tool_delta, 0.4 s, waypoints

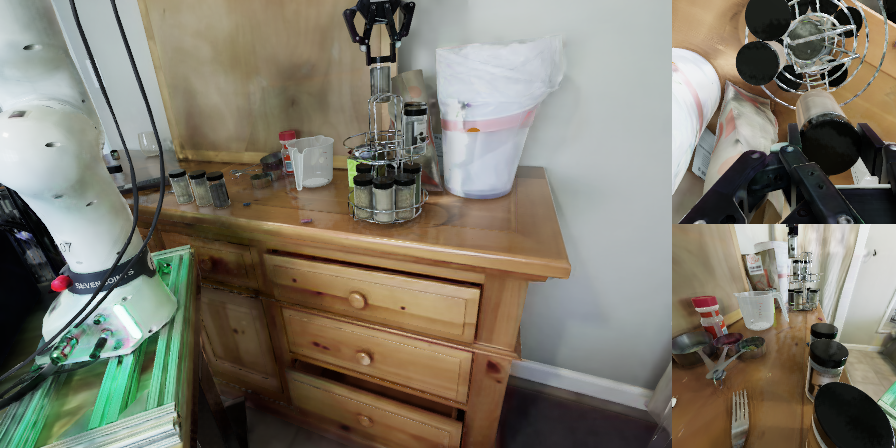R 88 30 771, 1 100 -1, -100 0 -9, 45. Camera 354, -4 46 89, 100 9 0

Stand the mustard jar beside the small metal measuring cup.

R398615536497495492459
